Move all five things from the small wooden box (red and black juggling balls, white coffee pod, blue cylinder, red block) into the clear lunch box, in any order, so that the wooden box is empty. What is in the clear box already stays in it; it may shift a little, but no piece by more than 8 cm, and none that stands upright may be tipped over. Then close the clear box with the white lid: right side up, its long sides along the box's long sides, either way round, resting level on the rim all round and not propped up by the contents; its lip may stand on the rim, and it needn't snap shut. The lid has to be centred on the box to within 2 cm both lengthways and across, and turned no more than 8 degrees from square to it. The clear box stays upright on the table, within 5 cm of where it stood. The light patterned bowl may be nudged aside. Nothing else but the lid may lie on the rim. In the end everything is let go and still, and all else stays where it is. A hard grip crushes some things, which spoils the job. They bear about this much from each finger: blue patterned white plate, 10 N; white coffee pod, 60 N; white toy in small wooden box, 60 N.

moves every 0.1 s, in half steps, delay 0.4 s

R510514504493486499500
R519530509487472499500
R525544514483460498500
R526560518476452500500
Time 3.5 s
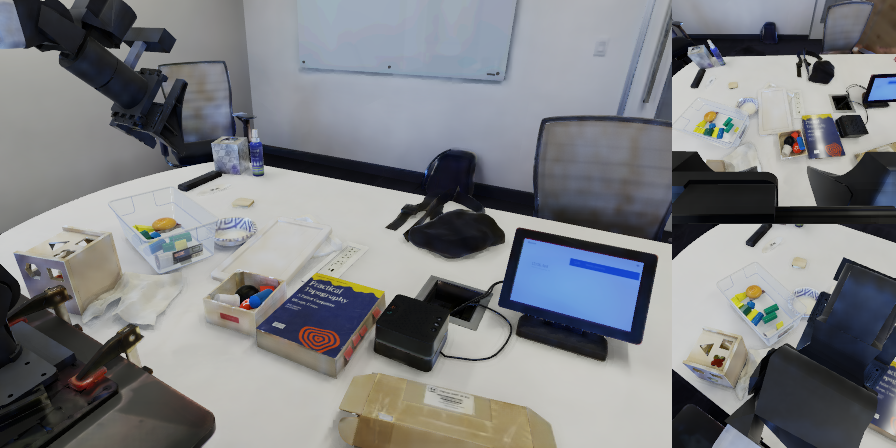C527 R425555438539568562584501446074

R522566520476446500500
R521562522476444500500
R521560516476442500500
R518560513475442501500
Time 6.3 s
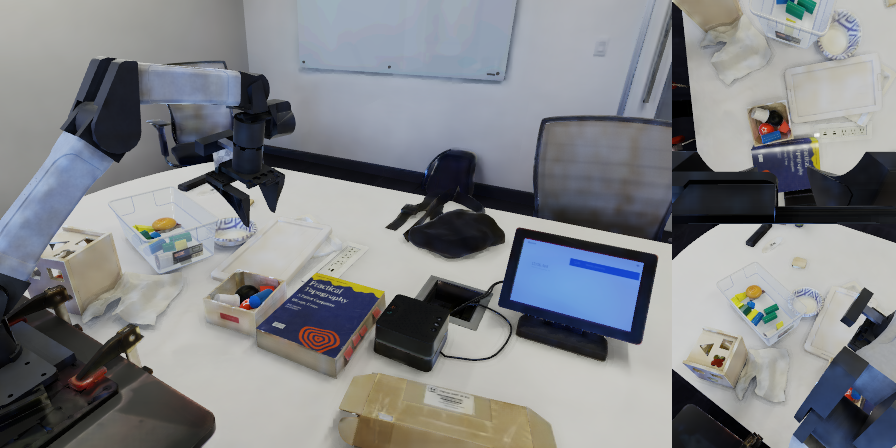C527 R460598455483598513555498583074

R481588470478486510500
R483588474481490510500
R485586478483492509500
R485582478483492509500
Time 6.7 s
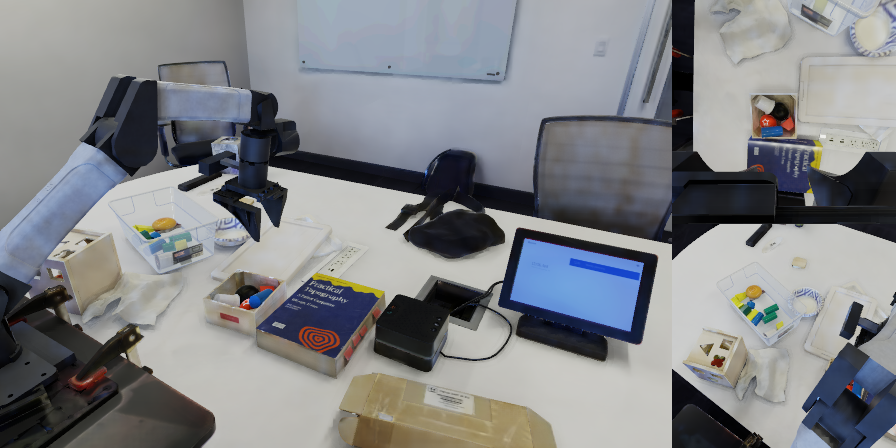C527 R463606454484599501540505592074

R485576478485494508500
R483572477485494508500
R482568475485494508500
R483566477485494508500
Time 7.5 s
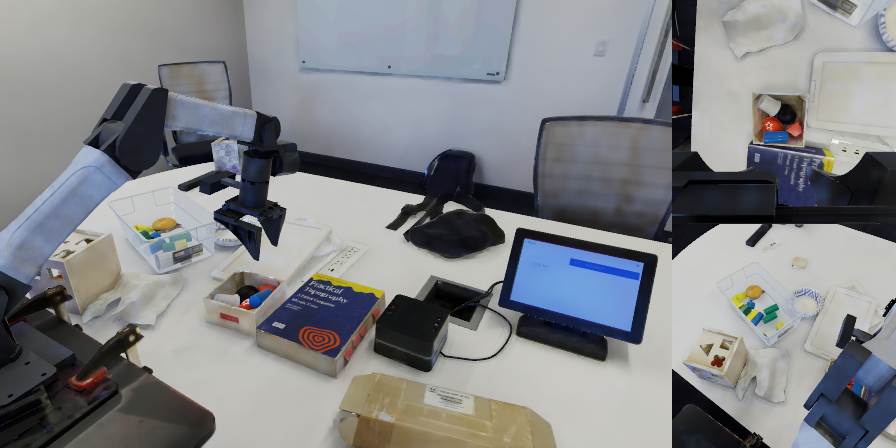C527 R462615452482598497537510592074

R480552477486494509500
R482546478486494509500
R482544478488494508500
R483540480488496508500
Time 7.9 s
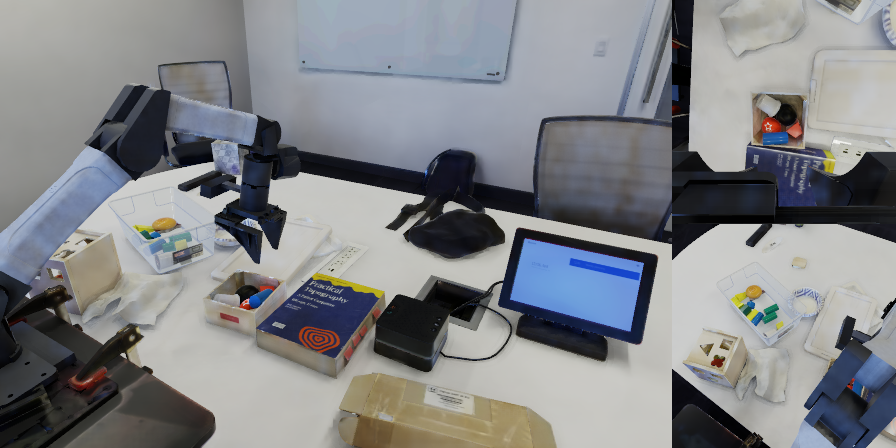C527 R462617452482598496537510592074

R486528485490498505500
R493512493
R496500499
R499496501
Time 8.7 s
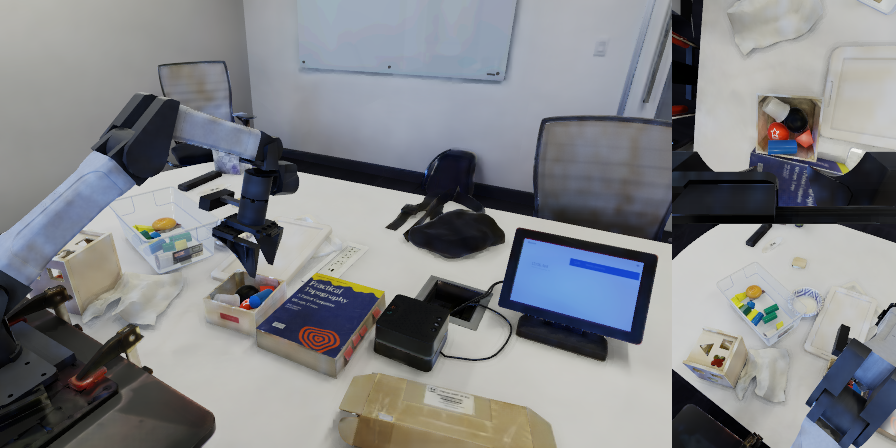C527 R459624449478597489534518592074

R503494503
R503494503
R503494503
R503494503
R503498503504504498500
R503504506508508497500
R503510503508510497500
R504510504510510498500
R509508508511510497500
R510512509511508497500
R506518505508508500500
R506522505508506500500
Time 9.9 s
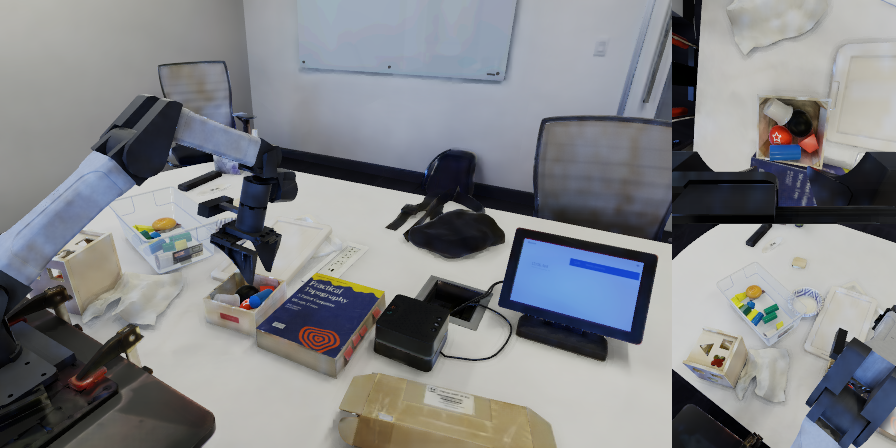C527 R458628447477597488535520592074

R506516505507506501500
R503520503506506503500
R503524500506506503500
R501522499504506504500
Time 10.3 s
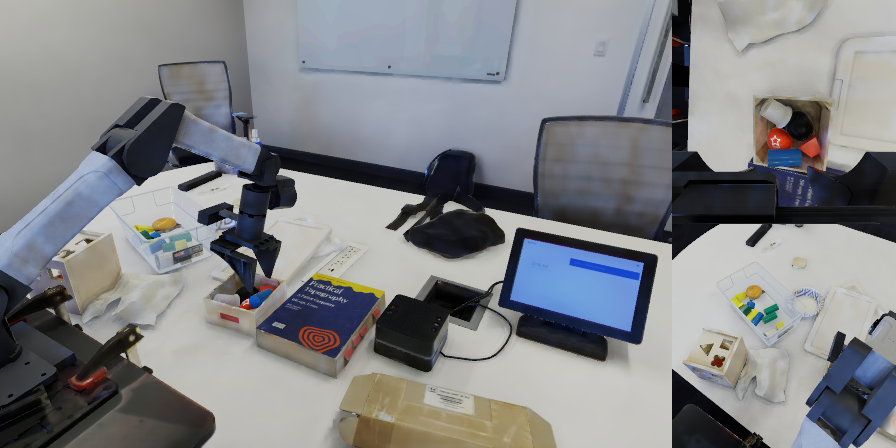C527 R458632447478597489536518592074

R498528496504504504500
R498528496503504503500
R497532494502504504500
R497530497502502504500
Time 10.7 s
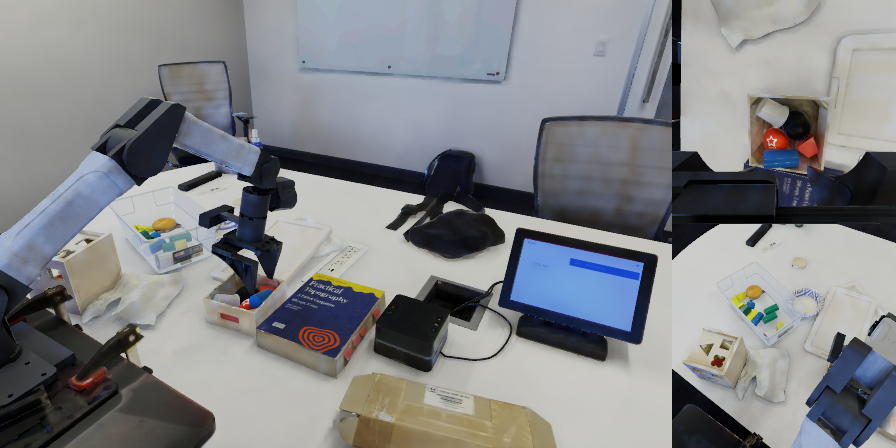C527 R458634448479597491536516592074

R499532499501498501500
R497536497
R494534495
R497530494
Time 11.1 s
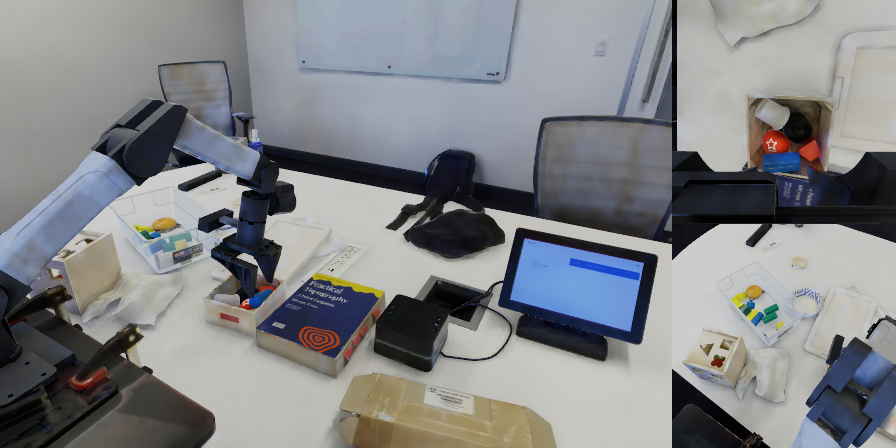C527 R458635447480598491536516592074

R498528493
R497528492
R495528490497498506500
R494526492497498506500
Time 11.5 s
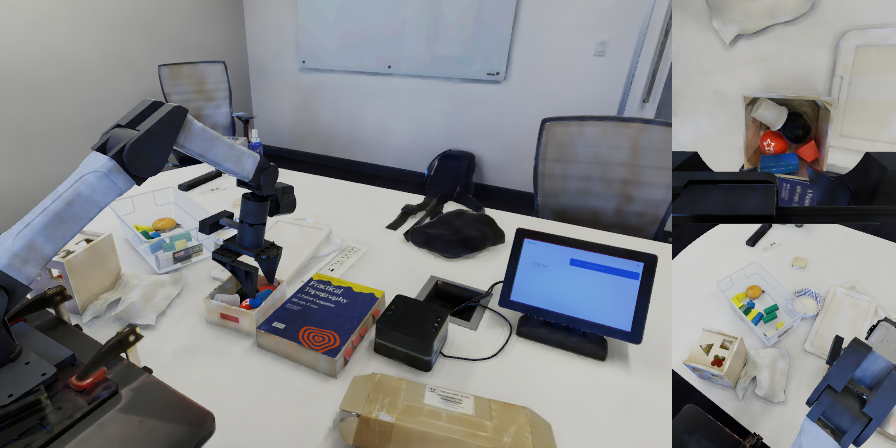C527 R459637448481598493536514592074

R495522493
R497512497
hold
hold
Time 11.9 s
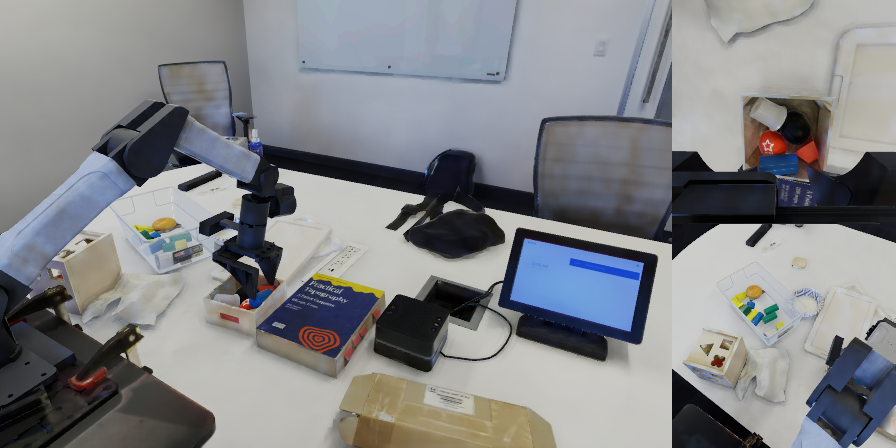C527 R459638448480598492536515592074

hold
hold
hold
hold
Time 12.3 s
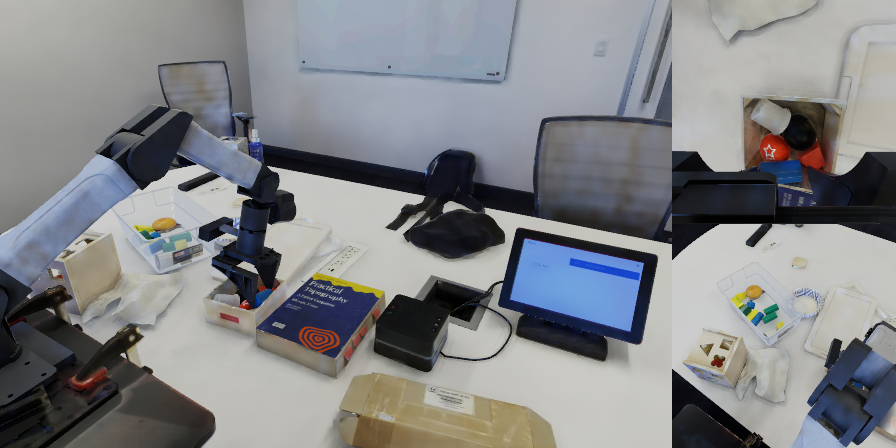C527 R458640447479597491535516592074

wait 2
R501498501500500500492
R501498501500500500492
R501498501500500500483
R501498501500500500483
R501498501500500500483
R501498501500500500483
R501498501500500500492
R501498501501500499492
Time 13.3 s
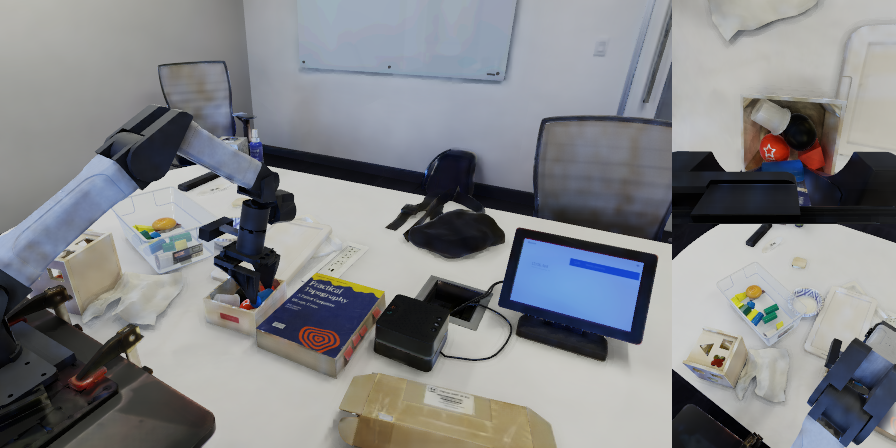C527 R458640447479597491534516592060

R501498501501500499492
hold
hold
hold
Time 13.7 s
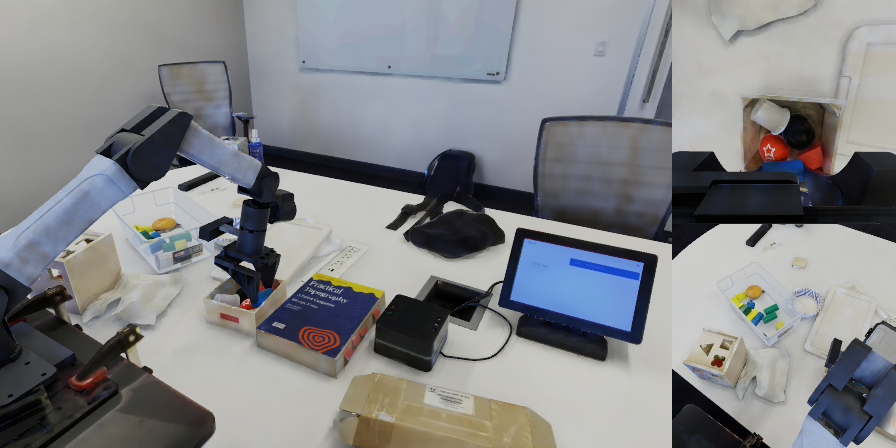C527 R458640447479597491534516592058

R503454511506504497490
R510410522510506492490
R506398527510506492490
R503390530511508494490
R493396532511508497490
R482408526510508501490
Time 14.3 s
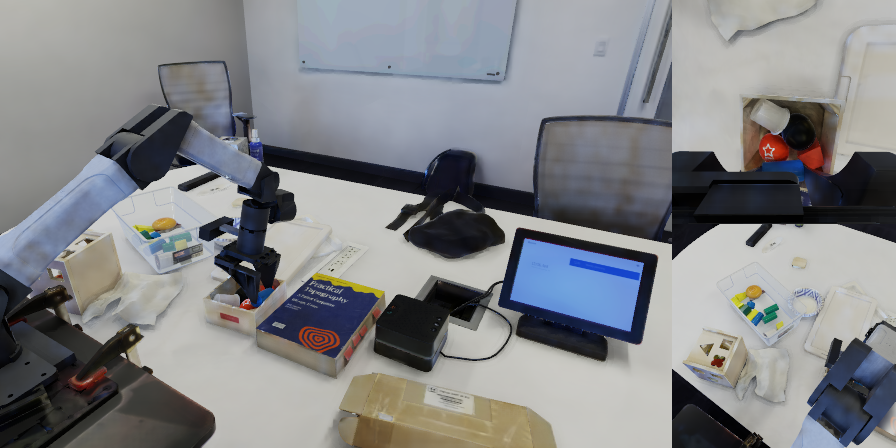C527 R458640447479597491535516592058

R467416527509508505490
R458416532509506505490
R445414550513508506490
R434414562515512508490
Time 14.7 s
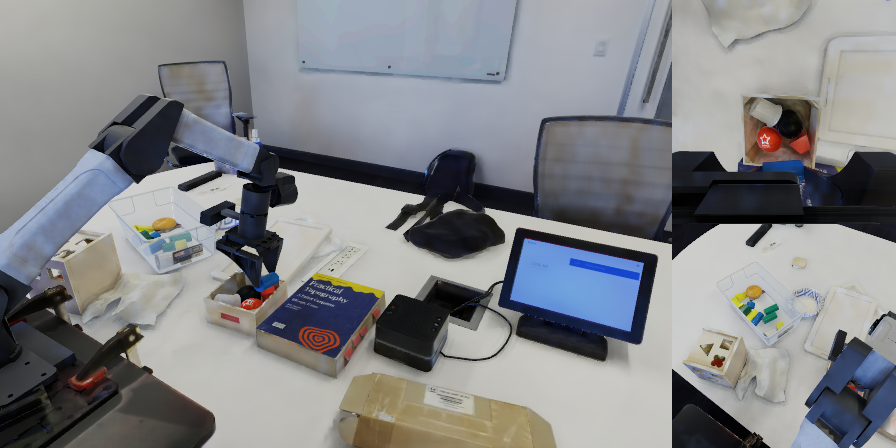C527 R460631451481598496537511592058

R446424551513510506490
R446430557516512506490
R446434559519514506490
R443432572522518506490
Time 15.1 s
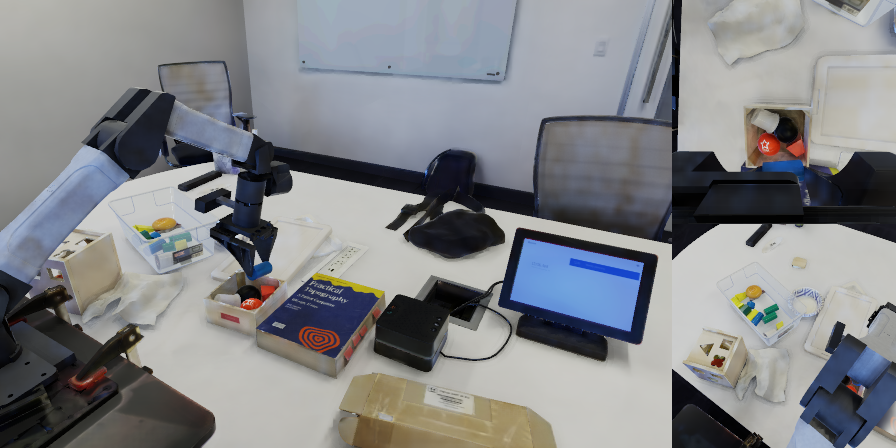C527 R455626455478598499539509591058

R454434563520514502490
R450430571521514503490
R449428575524516503490
R443426584527518506490
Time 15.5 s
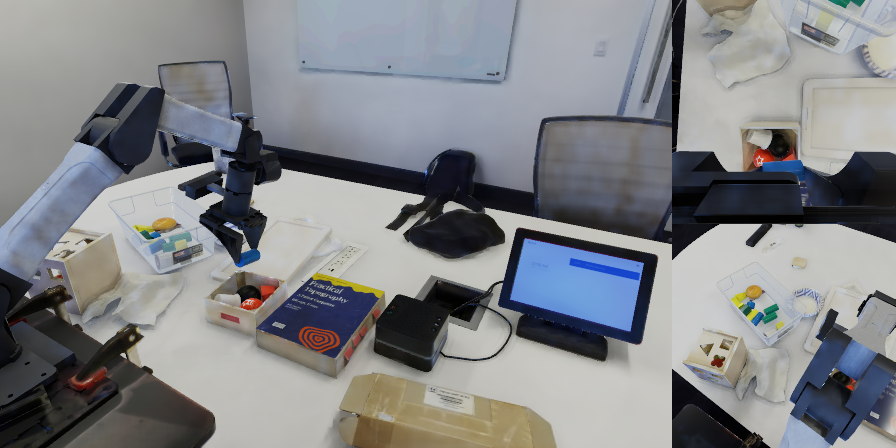C527 R447623462474596505543507590058

R438422590529518507490
R436418595530518506490
R437416597532518507490
R454422575527516503490
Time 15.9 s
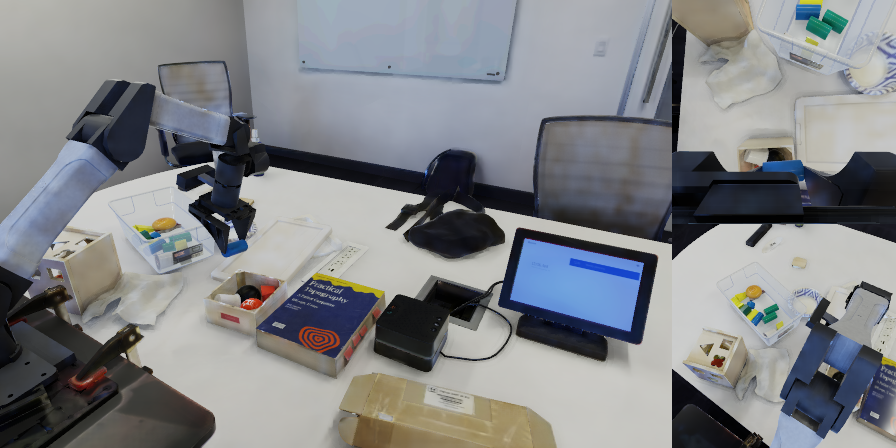C527 R439621469471595510548505588058

R454424575527516506490
R452424578527518506490
R441422587529518507490
R449426575527514506490
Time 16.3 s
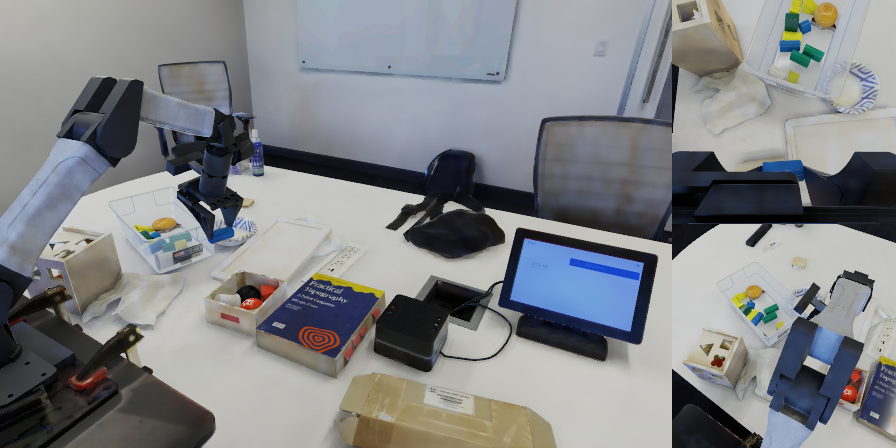C527 R429617479468593520553501585058

R443434578527514506490
R443442581526516507490
R438446587526518510490
R448450569522514509490
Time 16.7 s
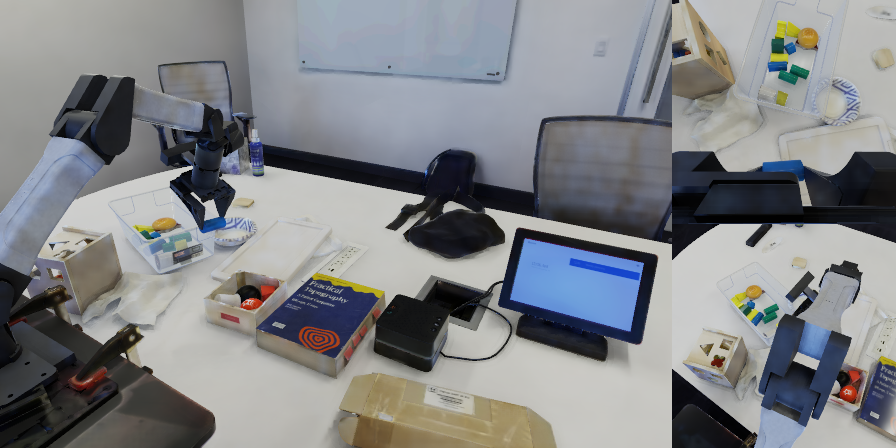C527 R423615487467590528559497581058

R446458572522514509490
R443470572520516510490
R435478581522518512490
R445482567518514510490
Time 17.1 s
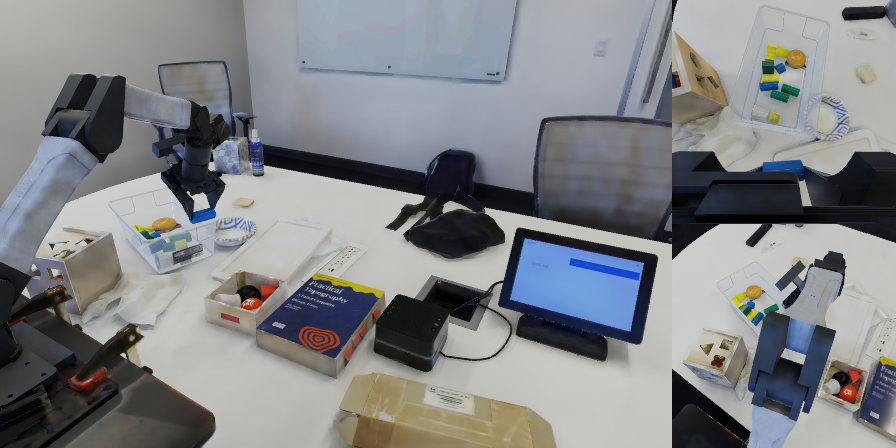C527 R415612496466587537564493577058

R444486571518514510490
R444494574518518510490
R442498582519520509490
R432502584519520509490
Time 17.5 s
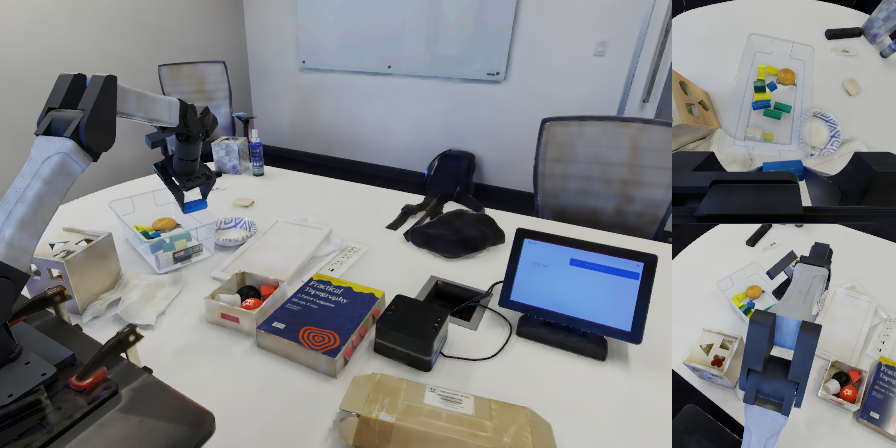C527 R407610505466582545569489572058

R429500587519522509490
R435496587520524507490
R460494566516520506490
R464500564516520506490
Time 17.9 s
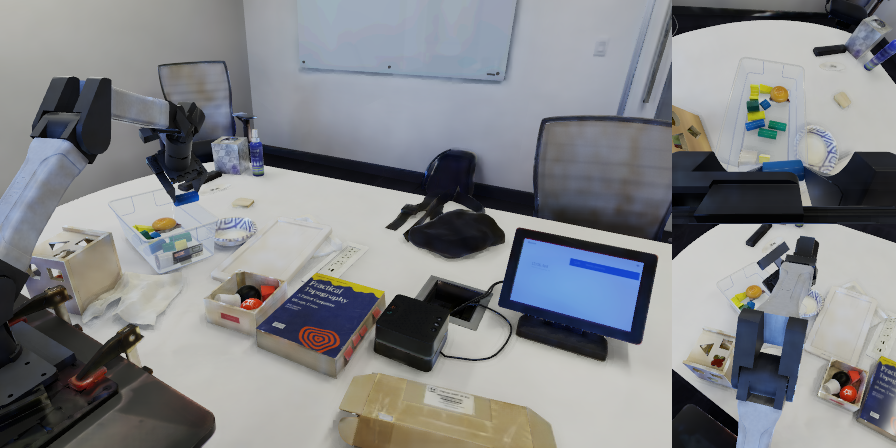C527 R399609514465577554574487566058

R461510567516522506490
R453518576519524506490
R451544563514520505490
R454564551512516505490
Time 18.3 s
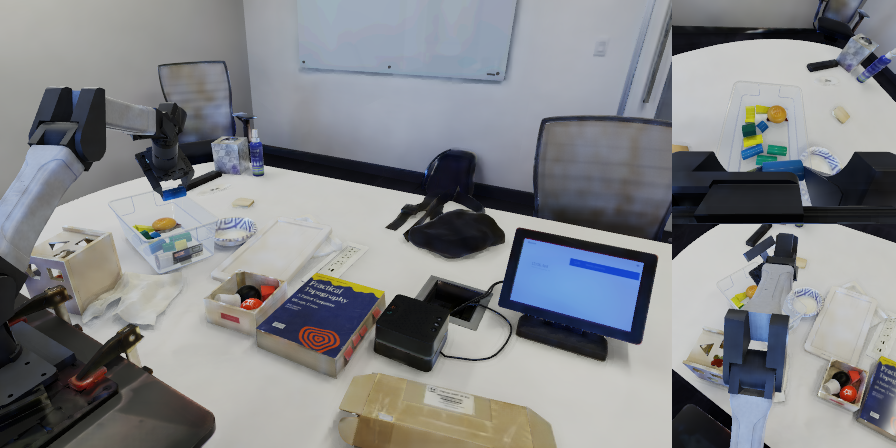C527 R388610525465570562578486561058

R467576540507514504490
R483582533506512503490
R493580529507510501490
R494562524508508500490
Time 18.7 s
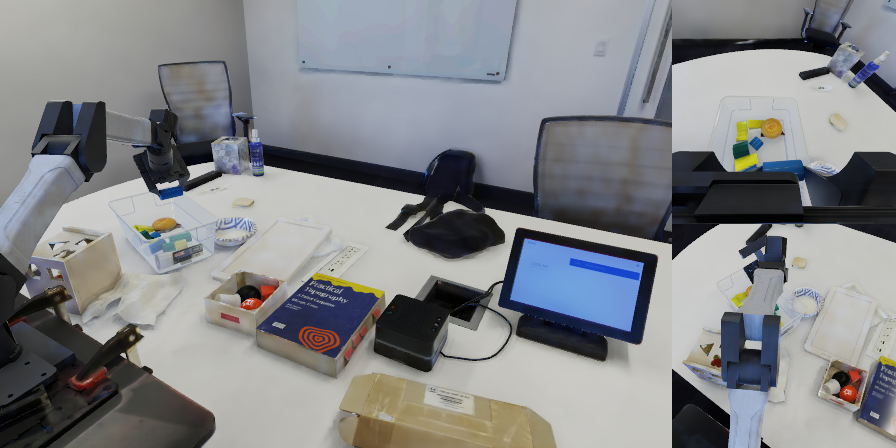C527 R382615534467565569583484554058

R493552523507508498490
R491544522507506498490
R491528522507506498490
R488528516507506498490
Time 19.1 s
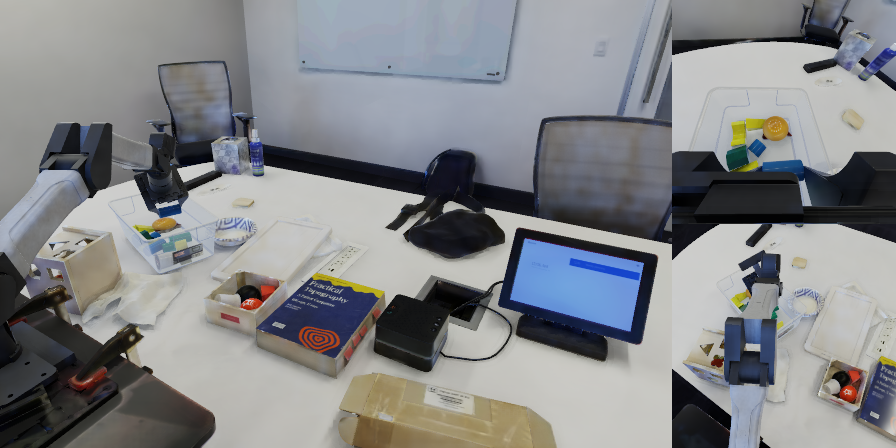C527 R379630536468564569584486552058

R488526516507506498490
R487520515507504498490
R488522511
R489522506501504499490
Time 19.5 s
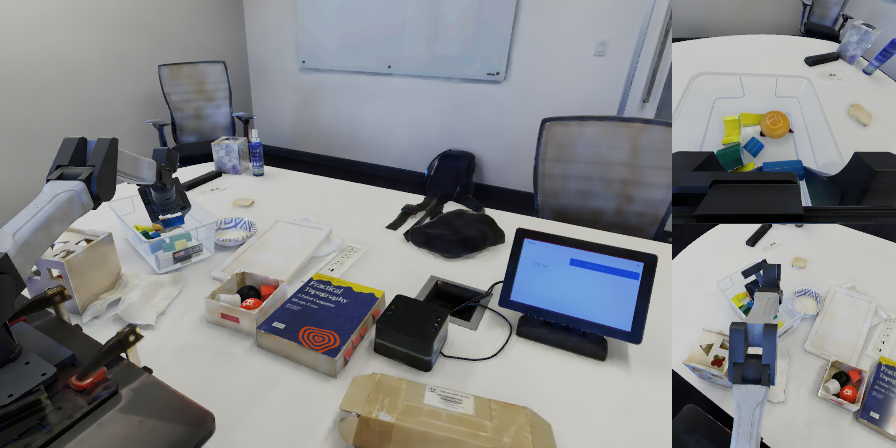C527 R379638537468564570585486551058

R489520506
R490520505
R490520505500502497490
R490522502
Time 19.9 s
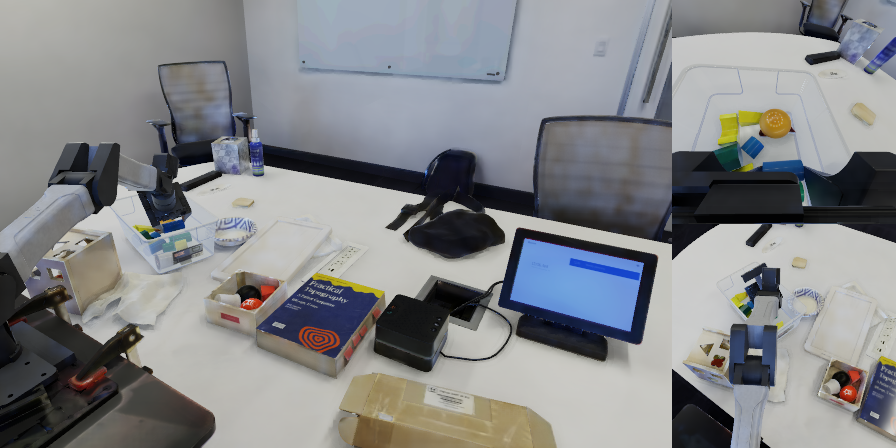C527 R379642537469563571585485551058

R490522502
R490520499
R490518499
R492514500
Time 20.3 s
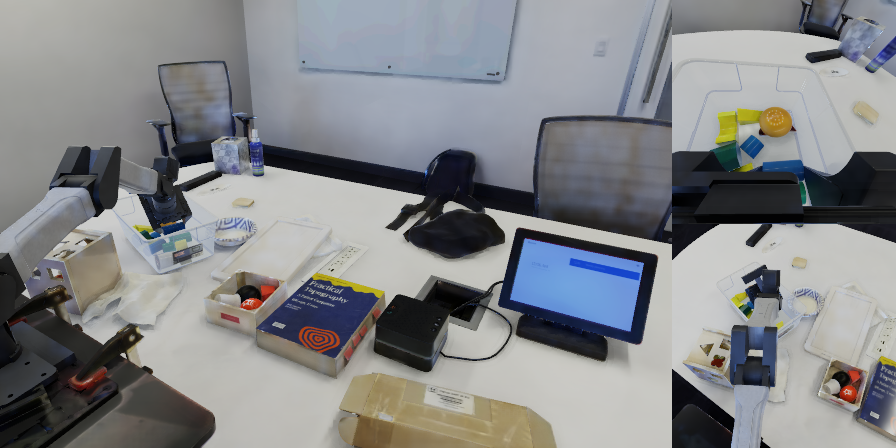C527 R379644538469563571585485551058

R490510502
R490510502
R490510502
R490508502
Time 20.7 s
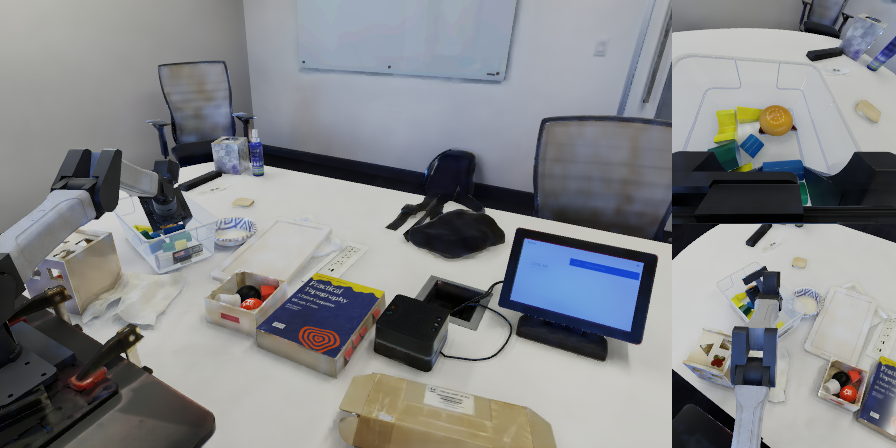C527 R379645537469563571585485551058

R496504502
hold
R506494505
R504494504
R504496504
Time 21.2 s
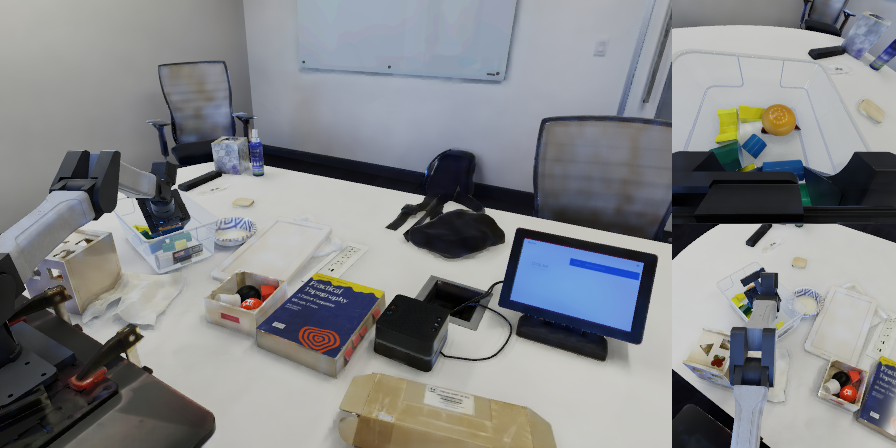C527 R377647537469564570584484551058

hold
hold
R503504497
R501506496
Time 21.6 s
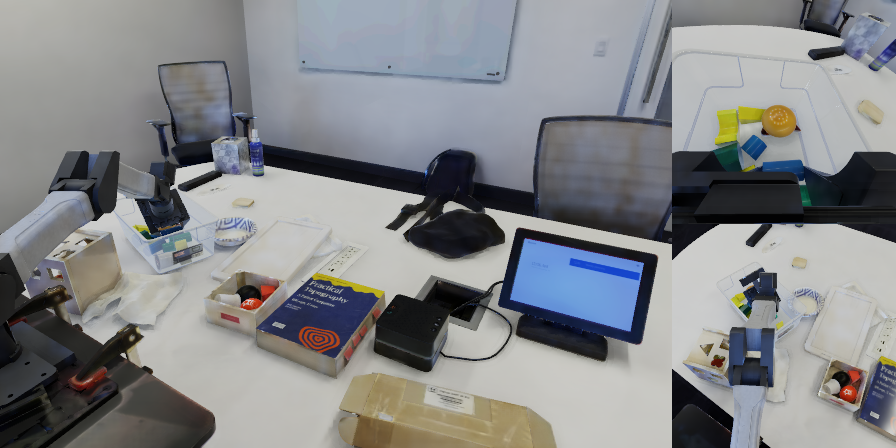C527 R377646537470564571585483551058

R501506496
R501506496497500500514
R500506494497500500510
R498504496499500499507
R500504497499500499495
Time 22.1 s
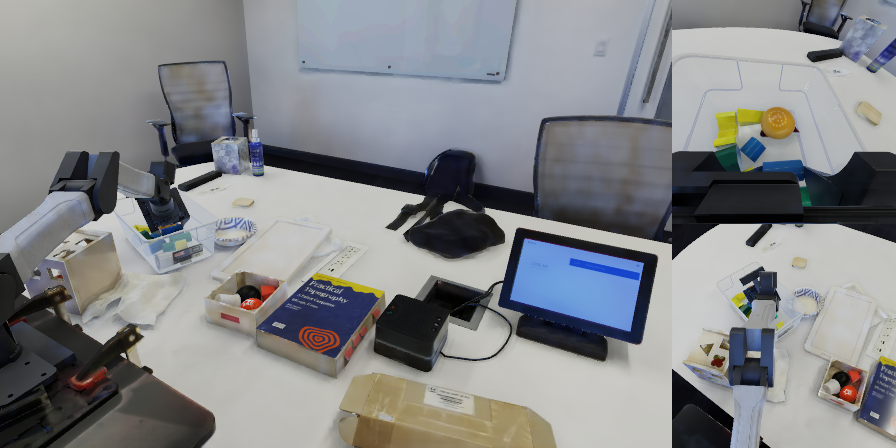C527 R377646538470563572585483550058

R500502497
R501502496
R501502496
R501504496
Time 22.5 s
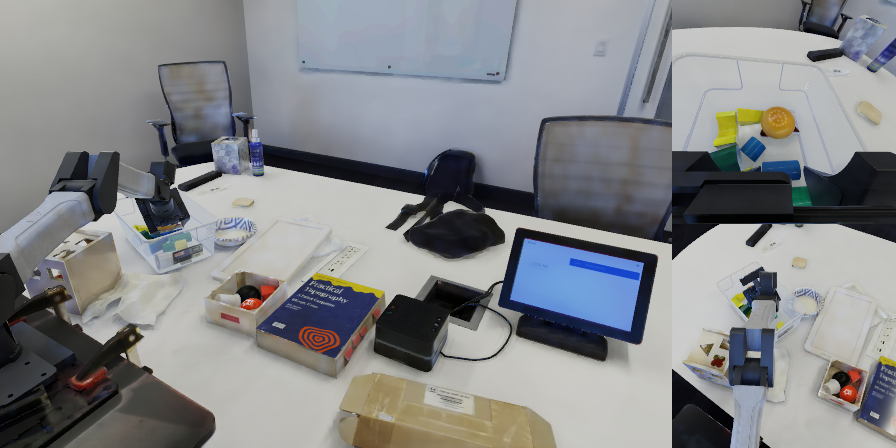C527 R377646538470563572585483550065

R501500496
R500494497
R500452497
R500408497
R500370497
R497326506
R496342513509498502500
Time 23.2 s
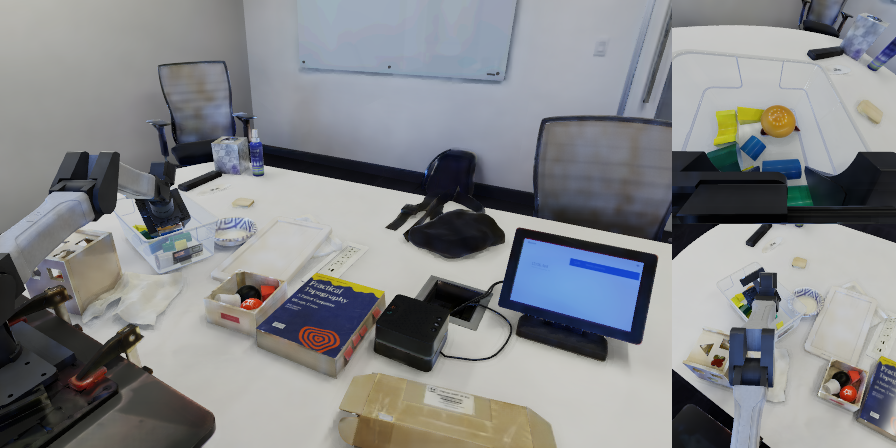C527 R377647537470564571585483550067

R502336507509500502500
R508342494501502501500
R528364457489514506500
R545372435481524510500
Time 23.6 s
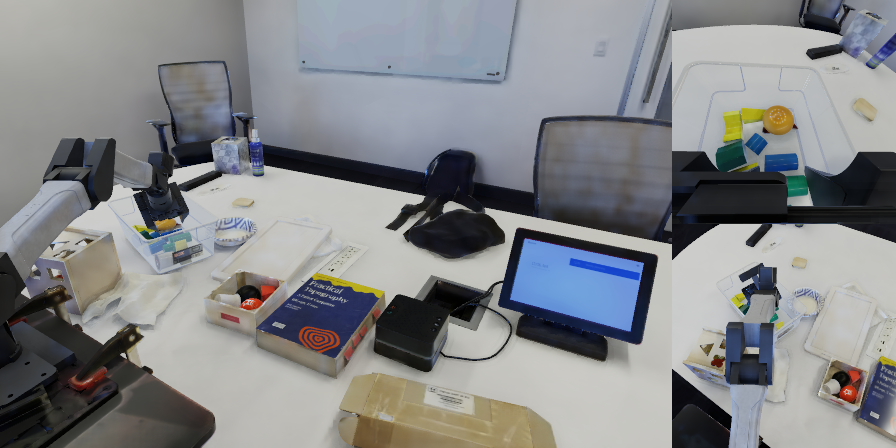C527 R378638536472566570585484550067

R558400423477534514500
R570428423475542515500
R570464423472544516500
R559488419470544516500
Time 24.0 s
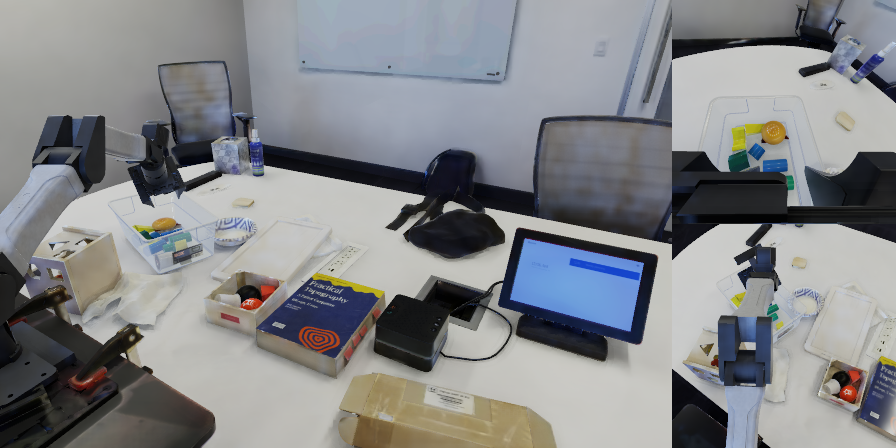C527 R378621535472565570586485548067

R553492421470544516500
R550482421471544517500
R553464426475544515500
R559452429478544515500
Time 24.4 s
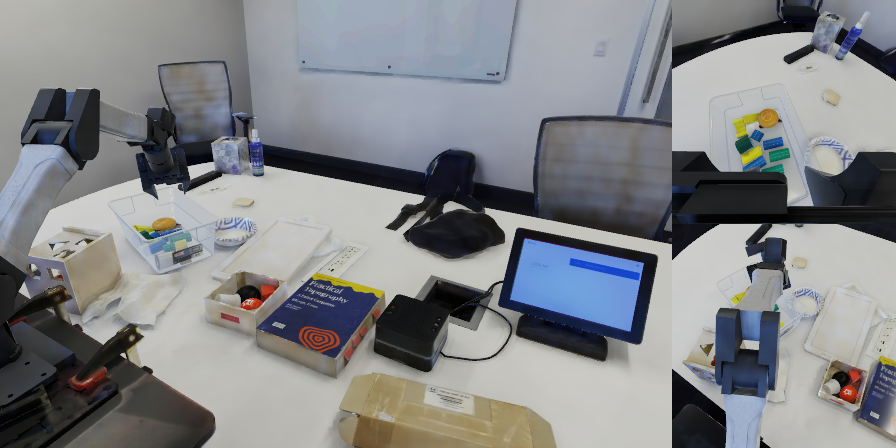C527 R388614525481572567595496532067

R561448429479546514500
R560452425478546515500
R557456419475544515500
R555460418474544514500
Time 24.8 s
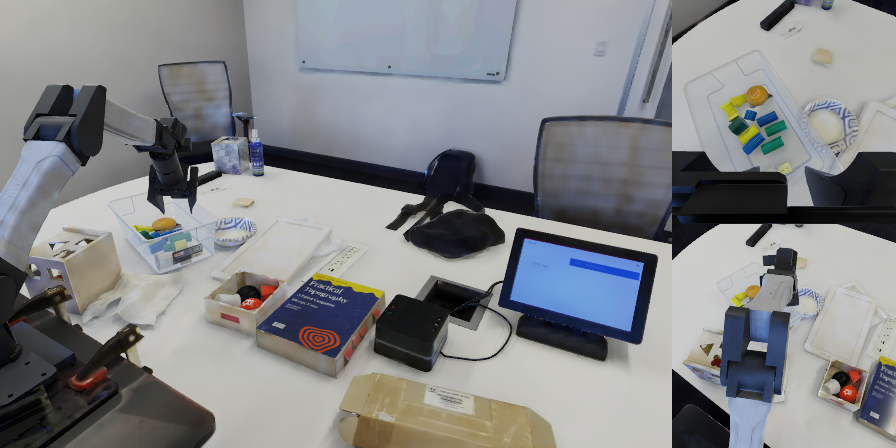C527 R395620513488582556599507512067

R555460415474544514500
R553460411474544514500
R553458411472544516500
R553458411474544514500
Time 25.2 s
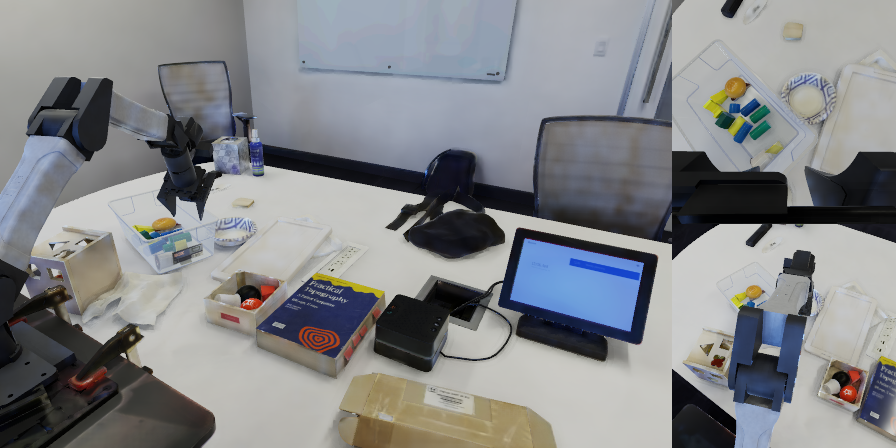C527 R405619503494588547598513489067

R554458414474544514500
R551458417475544513500
R550458418475544513500
R551458419475544513500
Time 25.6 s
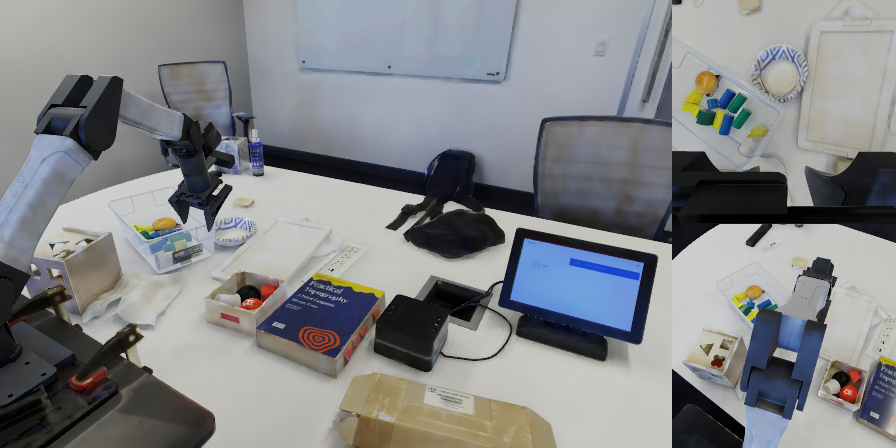C527 R414620491496594535592516465067

R555456423478544512500
R560456427479544511500
R544462448485534508500
R543466447485532508500
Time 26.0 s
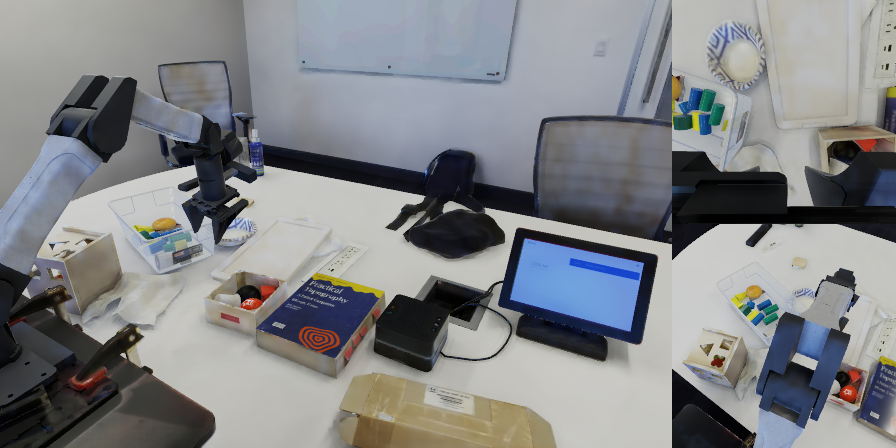C527 R422621478496598521581515444067

R541474443482534511500
R533478449483528509500
R541486440482532511500
R544494430478536512500
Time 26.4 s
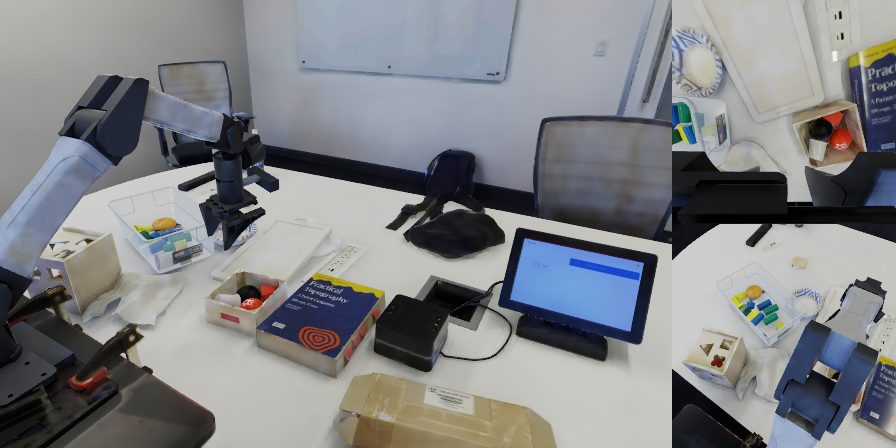C527 R432618468495599512567513427067

R532496440481530512500
R523512445479524511500
R509526451481520512500
R503522467486514509500
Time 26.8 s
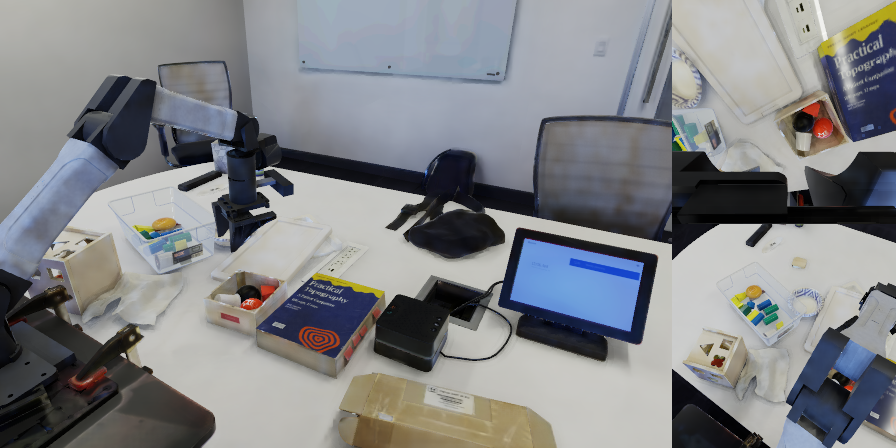C527 R439615461493599507555510417067

R492530479489510506500
R489530485492506506500
R486536485492506506500
R486540485492504506500
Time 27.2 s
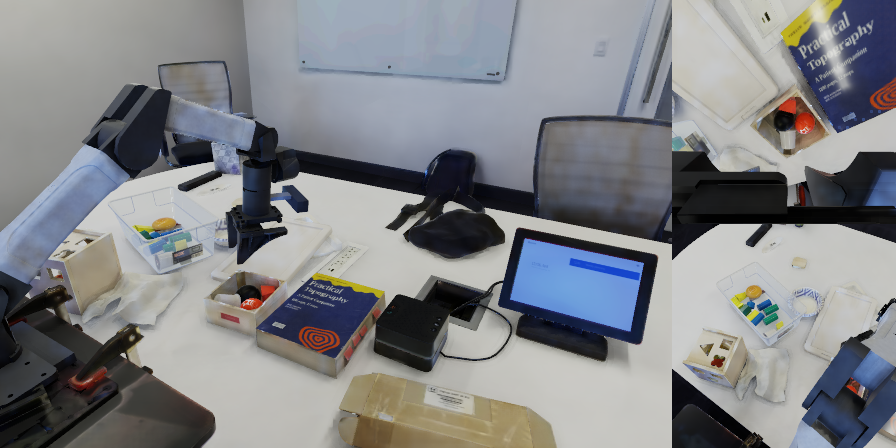C527 R444619454489599500543505410067

R488538489494504503500
R493532496
R497526500500502500500
R499524501
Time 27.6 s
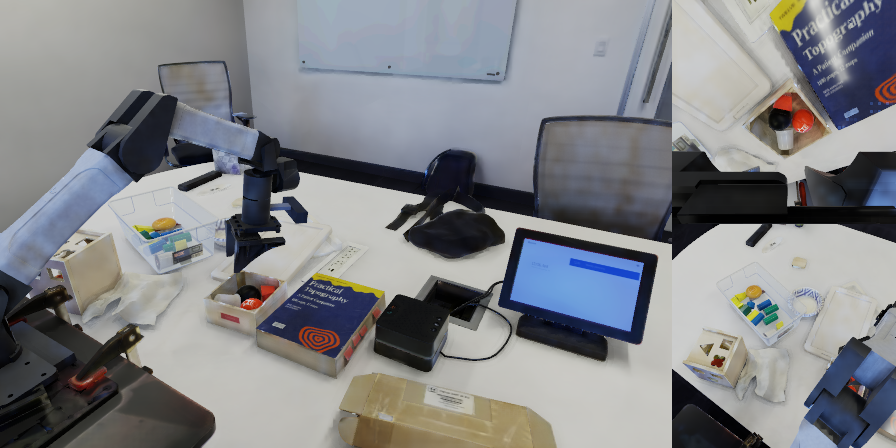C527 R442623451485599495541502409067

R499526501500502500500
R494528500
R496522502
R497516500
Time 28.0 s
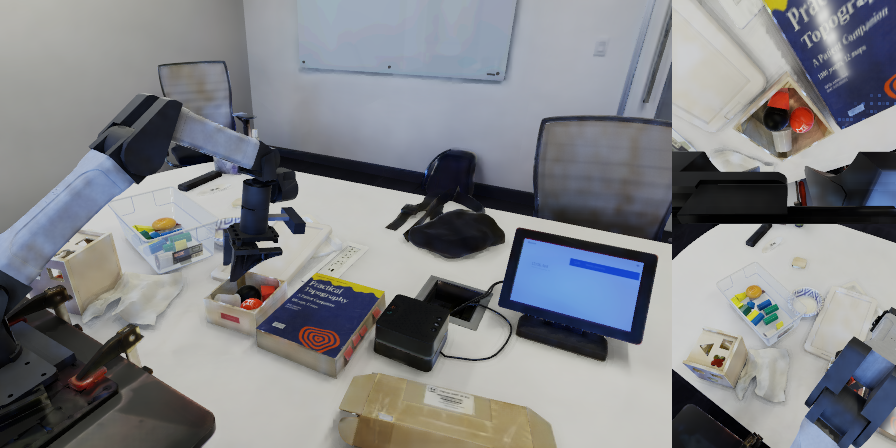C527 R441626450484598493540500408067

R500510500
R500508500
R499508501
R499508501
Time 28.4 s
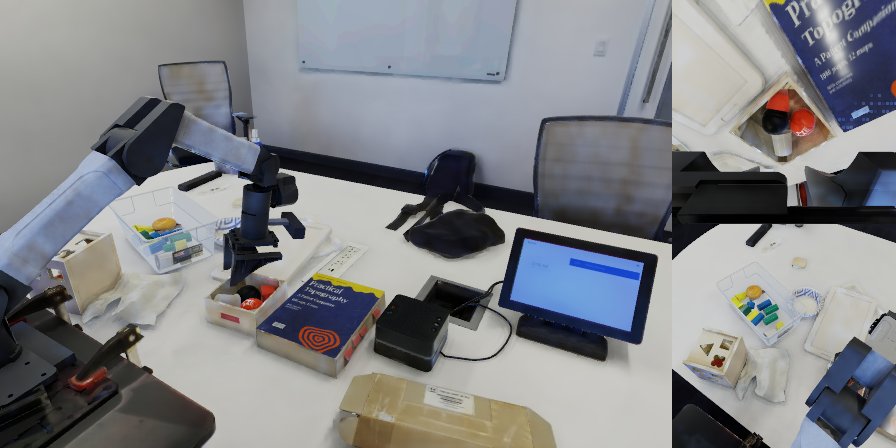C527 R441629449484598493540500408067

R500506500
R500506500
R500504500
hold
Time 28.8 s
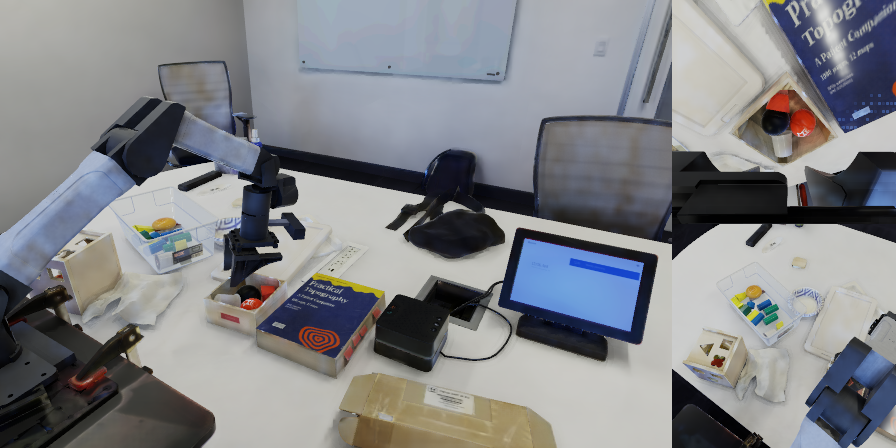C527 R441629450484598493539500408067

hold
hold
hold
R510486504514500502485
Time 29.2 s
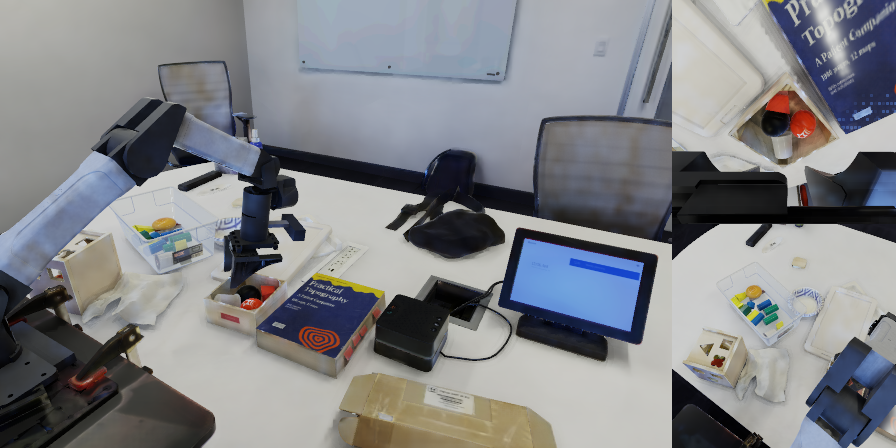C527 R441630450484598493539500408067

R522474509530500506485
R513494506527500506495
R510502509524500506505
R501510520519498503500
R489518525514496502500
